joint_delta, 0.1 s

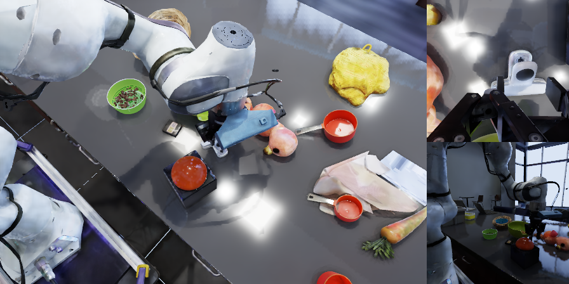R joints -56 6 30 -134 -4 137 -89, 448 -220 68, -5 1 -100, -91 42 5, 53. Camera 172 -426 723, 34 29 -89, 63 -77 -1

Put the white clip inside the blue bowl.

R500517496484486534500501
